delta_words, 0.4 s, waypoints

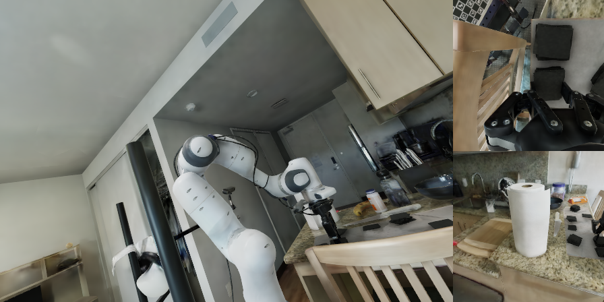R 340 317 785, -1 100 0, 55 0 84, 49. Camera 346, 9 -22 97, 93 38 0

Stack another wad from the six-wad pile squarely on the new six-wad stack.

R right 1 up 5 tipaway 0 open 24
